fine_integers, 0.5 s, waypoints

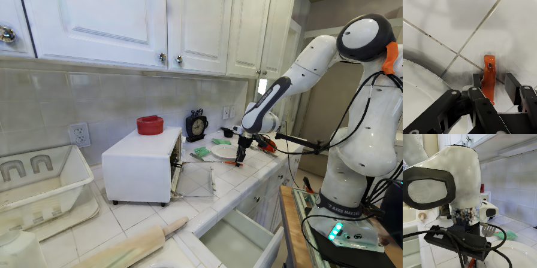R 385 -203 15, 16 3 -99, -18 98 1, 36. Camera 333 632 447, 29 -90 -32, -94 -32 5
38494,-20334,1465,-2681,29633,299,3586

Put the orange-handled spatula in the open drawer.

39273,-20461,1454,-2700,29523,288,3613
